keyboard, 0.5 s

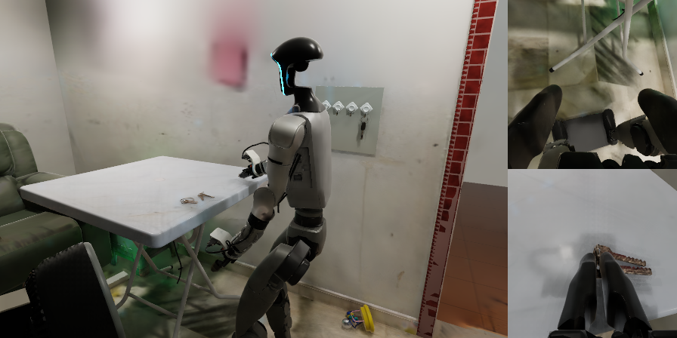R -48 384 1291, -67 44 60, 66 0 75, 2. L -111 589 930, -45 74 50, 57 -20 80, 72. Camera 416, 0 27 96, 100 0 0

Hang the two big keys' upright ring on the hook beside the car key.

R> d1 r17 w2 x2
